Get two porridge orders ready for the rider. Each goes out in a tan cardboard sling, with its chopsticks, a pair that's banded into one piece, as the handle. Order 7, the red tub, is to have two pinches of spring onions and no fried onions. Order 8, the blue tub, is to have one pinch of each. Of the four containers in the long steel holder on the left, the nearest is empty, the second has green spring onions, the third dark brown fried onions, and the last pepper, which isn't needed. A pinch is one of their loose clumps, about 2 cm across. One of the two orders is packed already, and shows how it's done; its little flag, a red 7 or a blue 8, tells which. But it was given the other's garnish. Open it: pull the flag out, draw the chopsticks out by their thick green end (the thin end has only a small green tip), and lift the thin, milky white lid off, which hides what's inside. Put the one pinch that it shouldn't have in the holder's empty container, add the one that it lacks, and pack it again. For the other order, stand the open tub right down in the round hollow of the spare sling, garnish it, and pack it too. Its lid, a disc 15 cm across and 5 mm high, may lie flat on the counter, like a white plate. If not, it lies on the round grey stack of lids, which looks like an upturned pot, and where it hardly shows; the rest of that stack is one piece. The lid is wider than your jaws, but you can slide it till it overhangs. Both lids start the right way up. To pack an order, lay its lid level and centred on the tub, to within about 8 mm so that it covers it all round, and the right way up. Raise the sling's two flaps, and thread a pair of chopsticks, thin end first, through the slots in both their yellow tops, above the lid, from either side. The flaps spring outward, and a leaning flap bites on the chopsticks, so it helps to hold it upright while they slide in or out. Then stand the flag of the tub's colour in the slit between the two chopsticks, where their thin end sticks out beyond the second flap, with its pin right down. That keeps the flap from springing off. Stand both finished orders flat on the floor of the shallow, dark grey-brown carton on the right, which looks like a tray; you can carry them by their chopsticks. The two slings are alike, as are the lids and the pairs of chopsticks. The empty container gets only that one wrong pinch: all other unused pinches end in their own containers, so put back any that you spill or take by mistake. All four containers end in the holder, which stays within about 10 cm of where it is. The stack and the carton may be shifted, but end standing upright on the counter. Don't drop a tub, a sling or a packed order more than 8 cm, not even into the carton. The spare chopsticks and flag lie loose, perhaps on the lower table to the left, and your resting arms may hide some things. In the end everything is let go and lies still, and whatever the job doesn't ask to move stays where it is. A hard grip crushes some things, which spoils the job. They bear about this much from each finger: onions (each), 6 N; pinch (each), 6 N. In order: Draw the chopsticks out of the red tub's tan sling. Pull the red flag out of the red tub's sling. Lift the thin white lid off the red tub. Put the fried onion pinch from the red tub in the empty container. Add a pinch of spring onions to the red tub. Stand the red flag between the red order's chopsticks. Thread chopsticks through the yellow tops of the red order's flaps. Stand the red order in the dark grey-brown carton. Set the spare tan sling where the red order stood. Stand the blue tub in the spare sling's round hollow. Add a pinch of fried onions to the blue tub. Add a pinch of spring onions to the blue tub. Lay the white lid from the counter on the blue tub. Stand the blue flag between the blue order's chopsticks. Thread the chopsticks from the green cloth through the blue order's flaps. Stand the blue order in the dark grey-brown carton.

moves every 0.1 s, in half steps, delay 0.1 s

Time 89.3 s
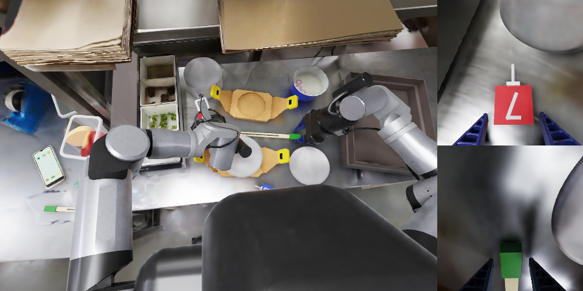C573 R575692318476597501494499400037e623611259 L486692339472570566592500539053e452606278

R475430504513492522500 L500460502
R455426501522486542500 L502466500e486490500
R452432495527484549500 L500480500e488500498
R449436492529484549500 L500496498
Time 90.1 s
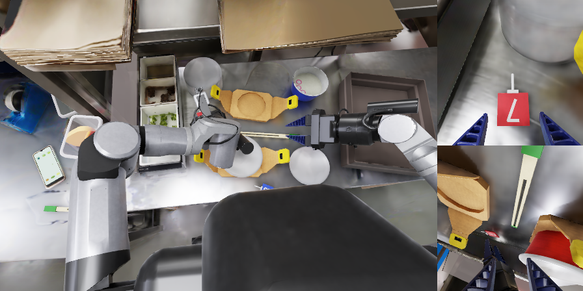C573 R557667315434568531500542409031e633609235 L486685339472570566592500539053e450604278

R462488413555514496495e499496346
R464488414555518494500
R459496411555516494495
R455502410559514495500e426536345
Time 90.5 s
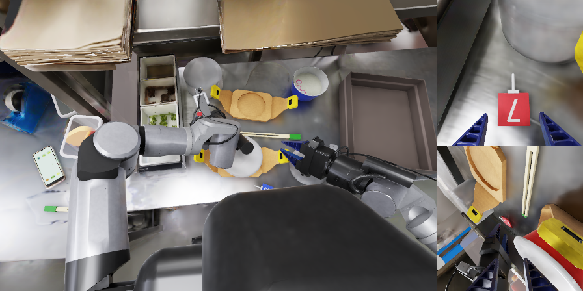C573 R551665301442550564495576436026e632610206 L486685339472570566592500539053e450604278

R449518411557508496500
R448538415558504493500
R446556417552496492500e483548508
R444558429542490492500e470568510
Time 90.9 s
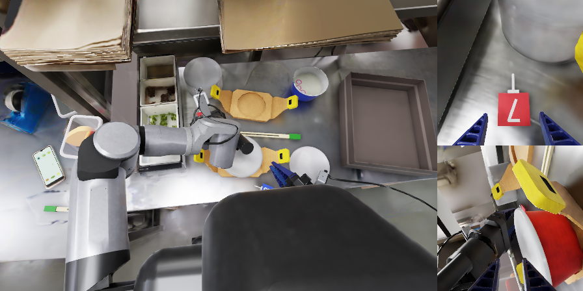C573 R542668285447520582498597475024e624616192 L486685339472570566592500539053e450604278

R460544456529492494500
R472532470521494495500
R486516486510496498500
R496508497
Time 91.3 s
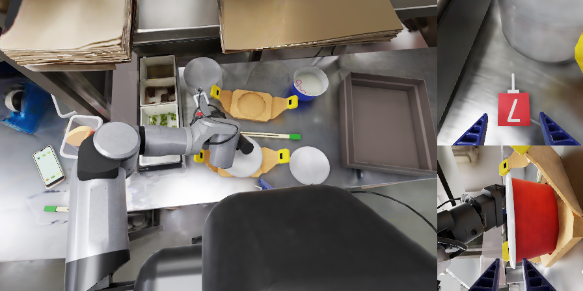C573 R535676276443506582503600495024e620625193 L486685339472570566592500539053e450604278

hold
hold
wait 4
R492500513
R484500524
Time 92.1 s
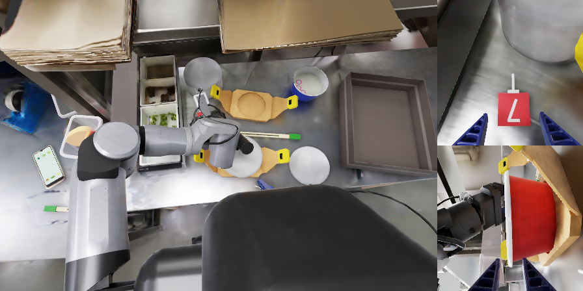C573 R534676277443506582503600495024e620626194 L486685339472570566592500539053e450604278

R484498528
R486498524
R487498520
R489498519
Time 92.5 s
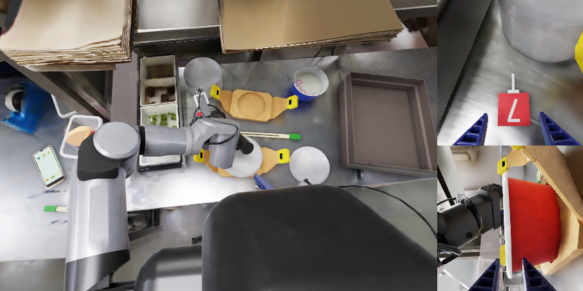C573 R531677281442506582503600495024e618630195 L486685339472570566592500539053e450604278

R494498511502500500476
R497498506502500500476
R500500500500502500489
R500502500
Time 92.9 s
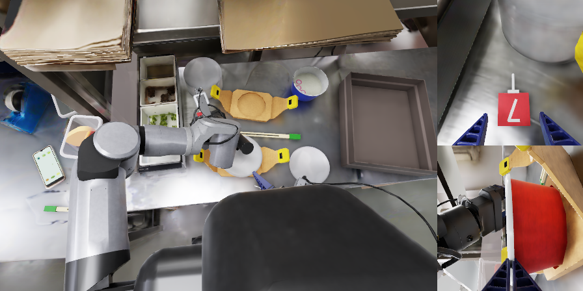C573 R530676283443505582503600496005e617631196 L486685339472570566592500539053e450604278

hold
hold
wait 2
R502484498 L513490484492504497500
R507466497 L523482465485510492500
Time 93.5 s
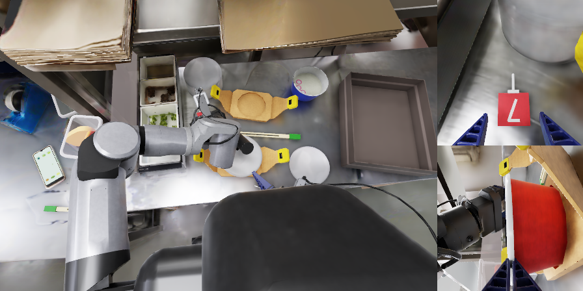C573 R530676283443506582503600495005e618629195 L486685337473571565593500538053e448602278

R532464487 L543464444478516487494
R556472476 L554458425470520483494
R569484470 L565450421472520482491
R571486470 L565450421476516482494e484492498
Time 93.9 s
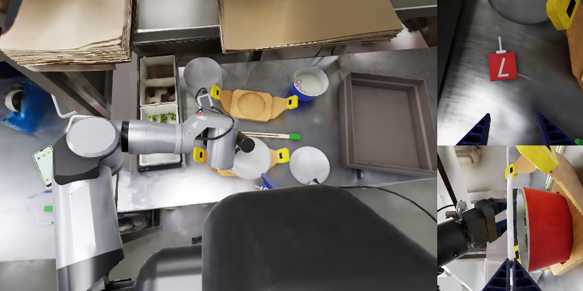C573 R540670279443505582503600495004e624620195 L496678323489585552596497527045e444597278

R573488471 L567454419480514485491e494502499
R574488469 L565460415480512485494
R571490470 L568468413479512491494
R569490470 L569472415480512497500
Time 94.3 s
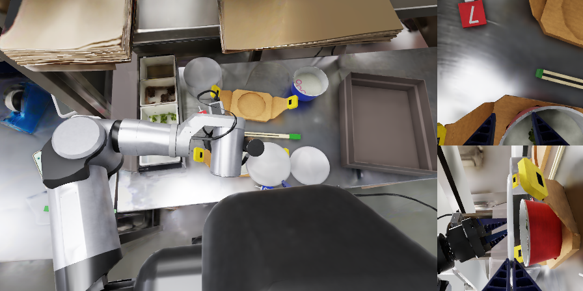C573 R555668273443505582503600495004e630608197 L509670306501592538598491519036e445595278

R554492476 L564484423481512505500
R541494482 L555492431482510509500
R520496491 L540498451487506508500
R505498497 L529498468489504504500
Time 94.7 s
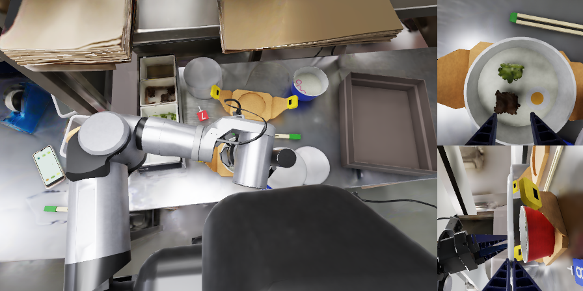C573 R564667269443506582503600495004e632602199 L519668292499596527599497513035e455594279

R498496500 L514498486495502503500
R498496500 L507498497
R498496500
R498496500
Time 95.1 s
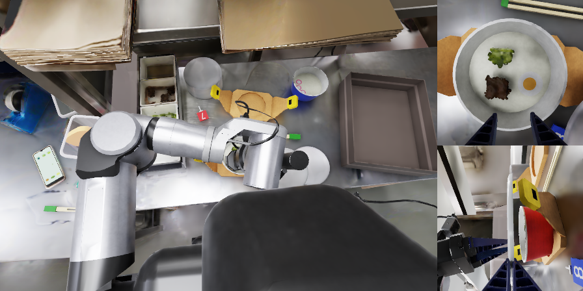C573 R564667269443506582503600495004e632602199 L522668289498597524599500511035e459594279

hold
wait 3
L491518505496500499500
L482534509492500499500
L476544511490498499500
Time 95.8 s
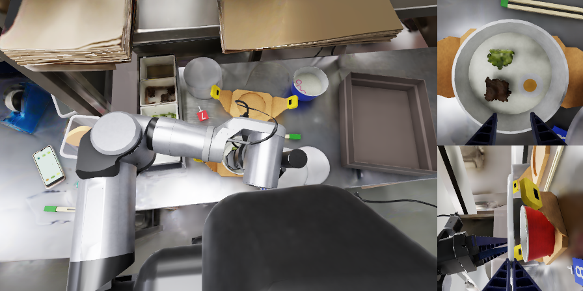C573 R564666269443505582503600495004e632602199 L520671290498598522599500511035e458596279

L478546509490498499500
L485542506490500499500
L490536502490500499500
L493534503492500499500
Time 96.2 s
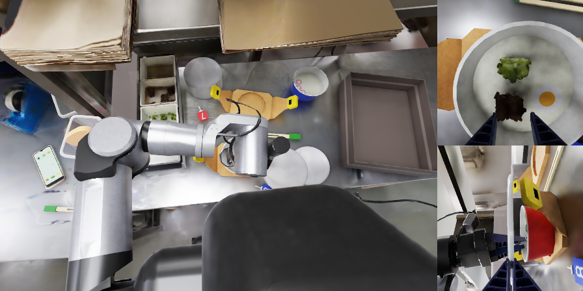C573 R564666269443505582503600495004e632602199 L517678291499599516599499511035e454600279

L492534501492498501500
L496520499496498499487
L500506498498500500487
L500502500500500500492
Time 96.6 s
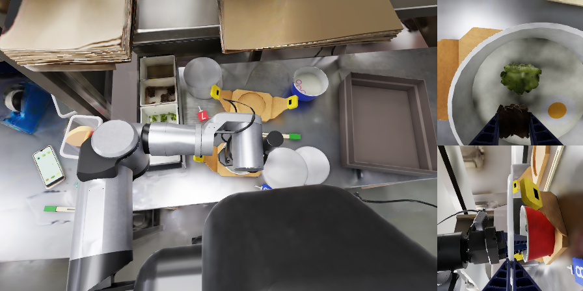C573 R564666269443505582503600495004e632602199 L516683292499599513599500512027e454603278

hold
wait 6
L500478498
L500456500
L495436503
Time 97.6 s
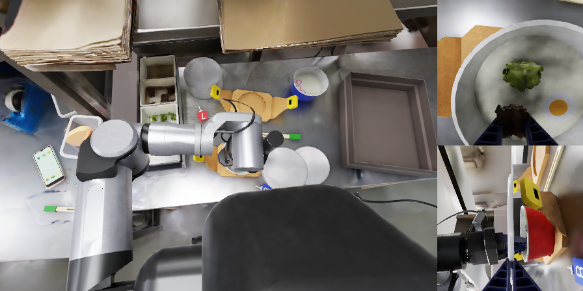C573 R564666269443505582503600495004e632602199 L516679292498599512599500512023e452601278

L487432504
L450444509502502498500
L413458513504502499500
L391474514504500499500
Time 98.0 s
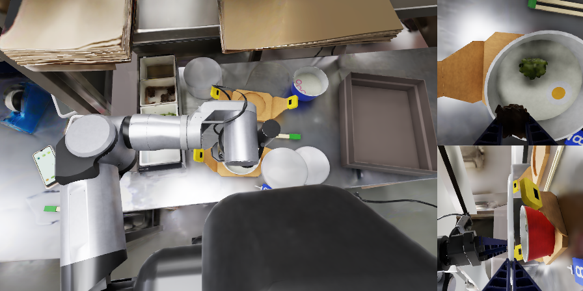C573 R564666269443505582503600495004e632602199 L505668294499599514599500512023e443595277

L393482512504502499500
L391490514504502501500
L391494514506502501500
L391500514
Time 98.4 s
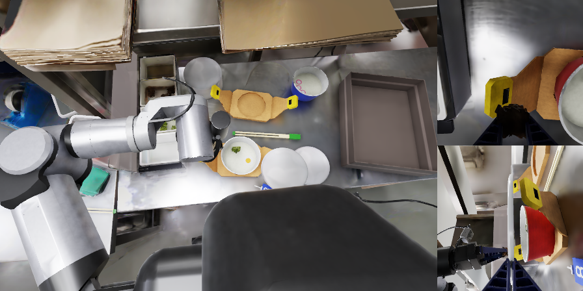C573 R564666269443505582503600495004e632602199 L485666297499599517599499511023e424591270

L391504514504500501500
L393512514
L395520514504498501500e435512434
L422538510e457526451
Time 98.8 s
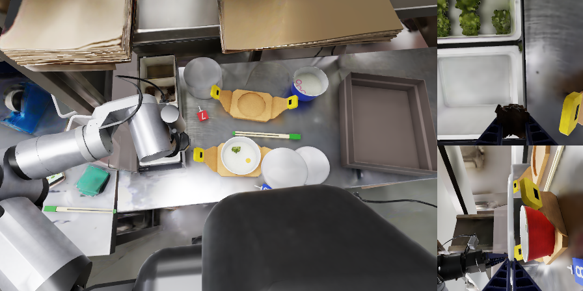C573 R564666269443505582503600495004e632602199 L460668300498598520599500510023e408591257

L451554503
L480558501
L490560499
L500554498
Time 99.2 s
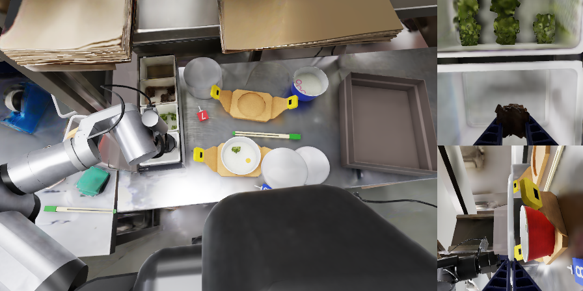C573 R564666269443505582503600495004e632602199 L454680301498598521599500511023e404596252

L498550498
L500528498
L500510498
hold
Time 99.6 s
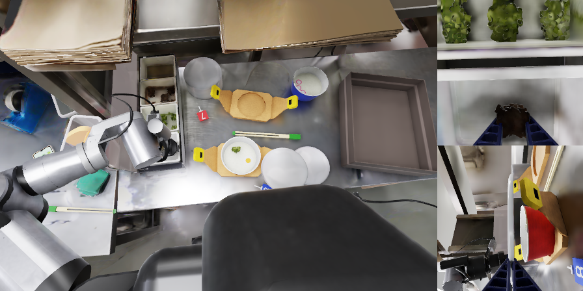C573 R564666269443505582503600495004e632602199 L453686301498598520599500511023e404599252

hold
L500498502500498500512
L500498502500498500512
L502498500500500500508
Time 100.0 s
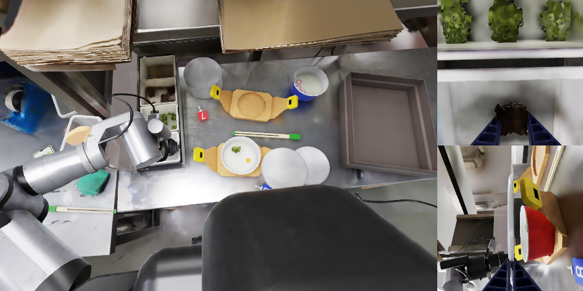C573 R564666269443505582503600495004e632602199 L453686301498598520599500512033e404599252

L502498500
L500472500
L500448500
L501430506
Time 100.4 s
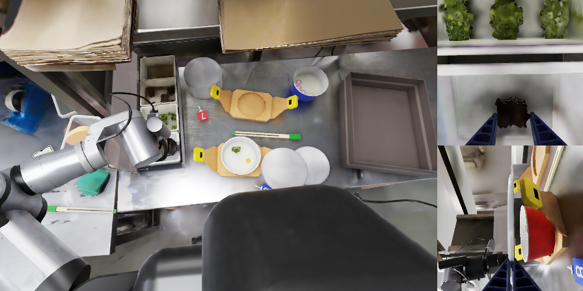C573 R564666269443505582503600495004e632602199 L453681300498598520599500512034e404597252

L501426504
L493436544516500500500
L488452581526500502500
L489474589530500504500e505518505
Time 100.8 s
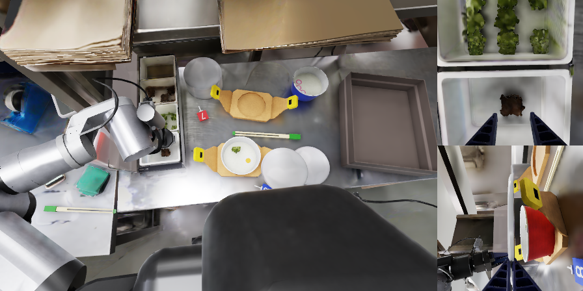C573 R564666269443505582503600495004e632602199 L453670306497596526599499512034e403592252

L495490588532500505500e507532509
L497508560522500501500
L495510544516500500500
L495508519508498501500
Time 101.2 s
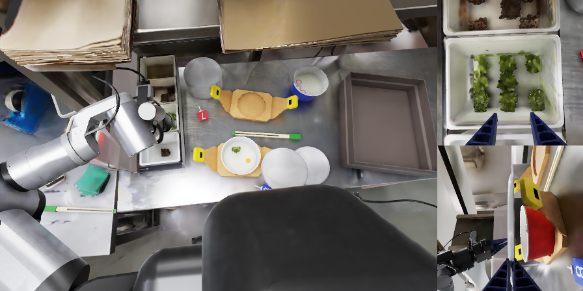C573 R564666269443505582503600495004e632602199 L451668323495589546599500511034e404596253

L498506502
hold
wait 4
L497524506
L494544513
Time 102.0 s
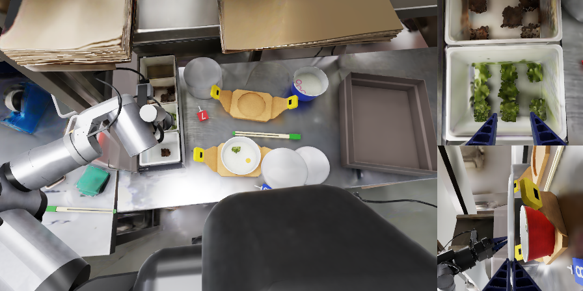C573 R564666269443505582503600495004e632602199 L451669324495588547599500512034e405597253

L492558515
L491558517496498499500
L494552513
L494544511
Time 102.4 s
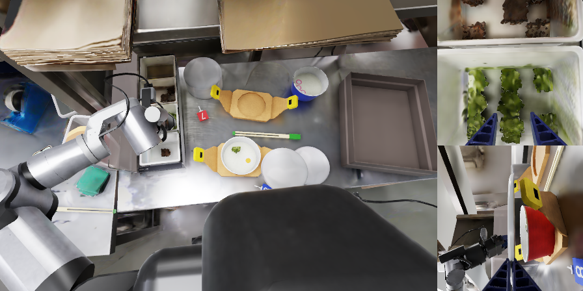C573 R564666269443505582503600495004e632602199 L450681328495589545599500512034e407603254

L497538506e506532499
L497538504e508532499
L499520504498500498481
L497506504498500500481
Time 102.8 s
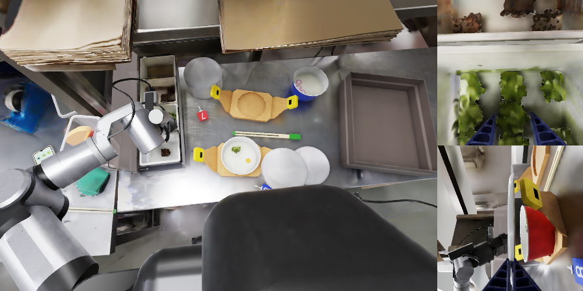C573 R564666269443505582503600495004e632602199 L449688329495589545599500512027e408607255

L500498502500500500489
hold
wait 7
L500482498
L500464498
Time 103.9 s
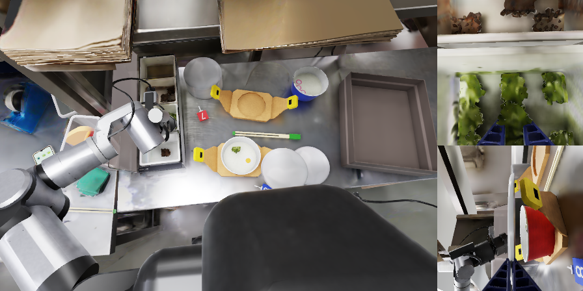C573 R564666269443505582503600495004e632602199 L449686328495589544599500512018e408607255

L503448492502500500500
L506444487
L511442481502502500500
L511440477
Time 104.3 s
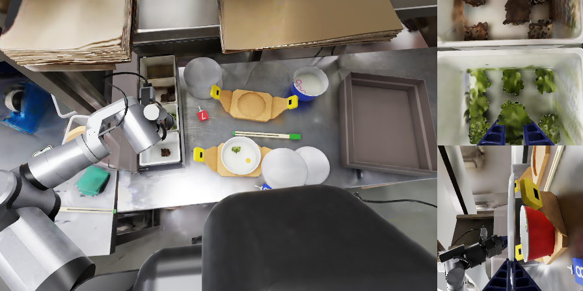C573 R564666269443505582503600495004e632602199 L450675326495589546599500512018e406602254

L541448470497506495500e500492502
L568456464491508491500e514502514
L593472459486510488500
L599480460484508487500
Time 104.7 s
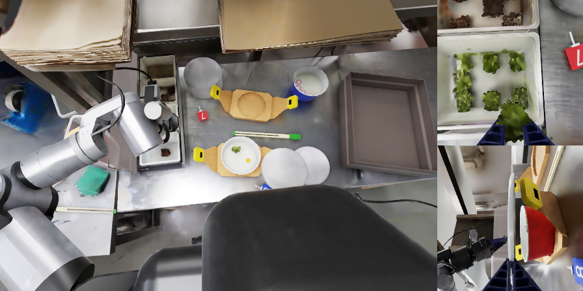C573 R564666269443505582503600495004e632602199 L462666319501592540600495508018e408601257

L603490459486504488500
L599498458487500490500
L602504455489498492500e560528541
L600510452489498494500e566528542
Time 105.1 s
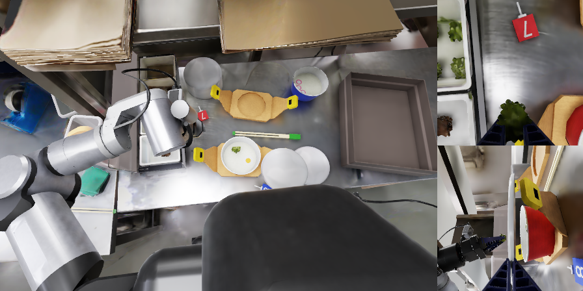C573 R564666269443505582503600495004e632602199 L483665310508595532599488509018e419603265

L602510455488498496500
L598510454490498500500
L598512456493498507500
L597514458494498513500
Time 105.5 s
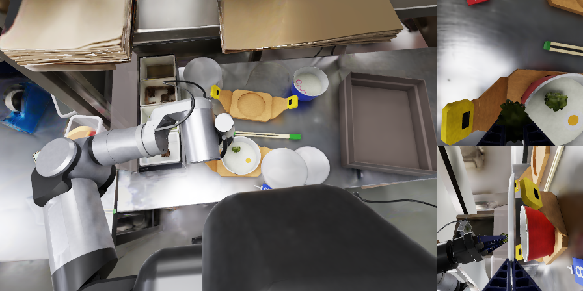C573 R564666269443505582503600495004e632602199 L501667302509596526598487512018e433607272

L591520463498500516500e618476534
L582526468499500518500e616468524
L547542481500502514500
L520556491499500508500
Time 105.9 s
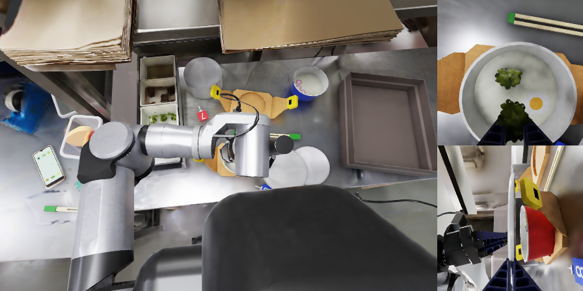C573 R564666269443505582503600495004e632602199 L521672294499597525599498512018e455605278

L500558498
L501552496e504502499
L496530497e500492502
L494510501
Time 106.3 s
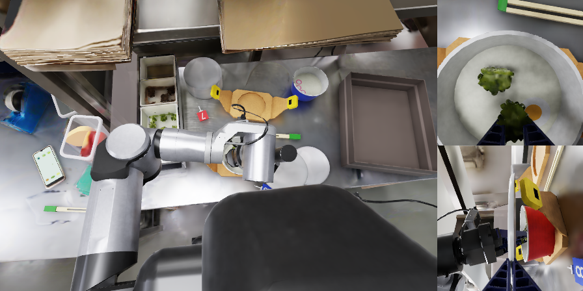C573 R564666269443505582503600495004e632602199 L521681294498597524599499513018e459607278

hold
hold
hold
L498502500500500500517
L498500500500500500517
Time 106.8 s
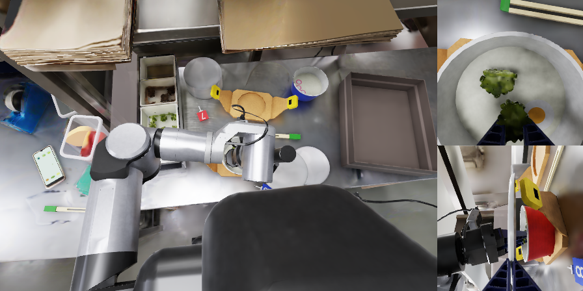C573 R564666269443505582503600495004e632602199 L521682294497597524599500513021e459606278

L498500500500500500511
hold
L500484498e501474504
L500468500e501462506
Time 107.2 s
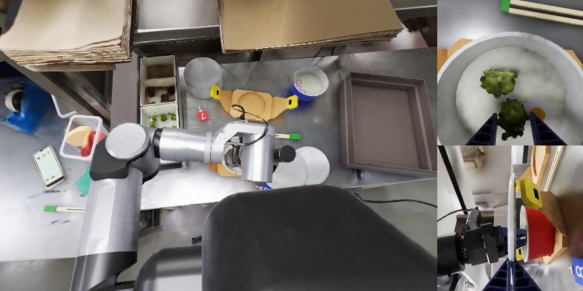C573 R564666269443505582503600495004e632602199 L521681294497597523599500513034e458604278

L501452504
L502450502
L502456502
L502464502
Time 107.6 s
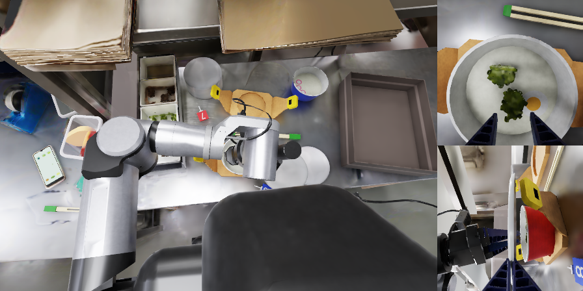C573 R564666269443505582503600495004e632602199 L521672294497597524599500513034e458598279

L502480500e500474502
L502492500e502480502
hold
hold
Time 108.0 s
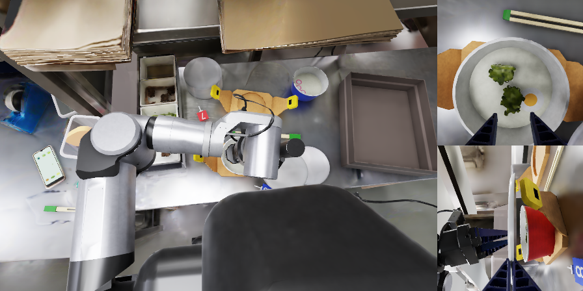C573 R564666269443505582503600495004e632602199 L521670294497597524599500513034e458595279

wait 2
R478498509500498500497 L480488501500498500500
R457496518 L459476504500494500500
R433492528504498503497 L426466505500488498508
R420496532505498505497 L406464504501484496508
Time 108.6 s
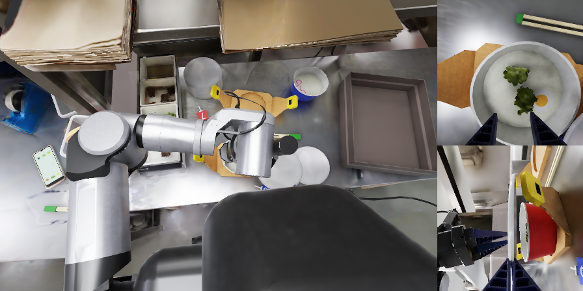C573 R558666271442506581504600495004e631605198 L514666295497597524599499516036e452593279

R414500536505500505497 L393482502501482496511
R414506536 L391498498501480494507e390488465
R420508534501502504497 L387508495499480494508e388492453
R426510535 L386512493499480494505
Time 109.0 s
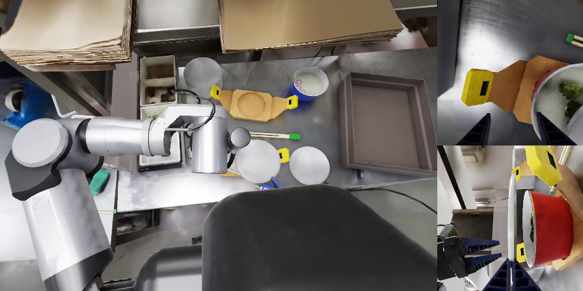C573 R539668279442503582501600497004e624619195 L489663296497597524595495532049e428590272

R443510528501500504497 L398510493499480494500
R458510522 L410506496501484496500
R478508511 L436502498501488496500
R491500505 L454502497501492496500
